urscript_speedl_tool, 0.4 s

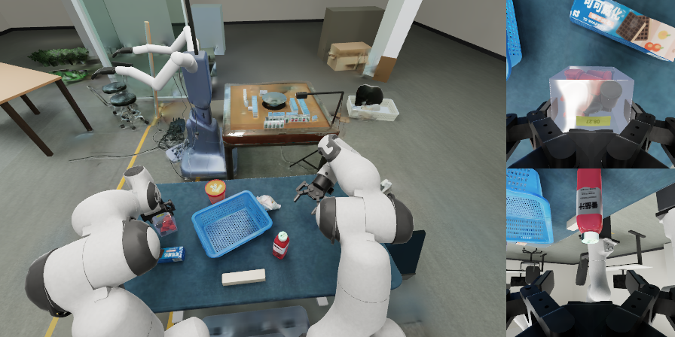R 217 798 539, -64 44 -63, 70 0 -71, 85. L -437 910 552, 2 100 -1, -90 2 -44, 78. Camera 1063, 0 72 70, 100 0 0

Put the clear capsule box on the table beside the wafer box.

speedl(in_tool([0.000, 0.000, 0.000, 0.00, 0.00, 0.00]), a=5) # right
rq_move(1) # right
speedl(in_tool([-0.001, 0.000, 0.061, 0.00, 0.00, 0.00]), a=5) # left
rq_move(141) # left
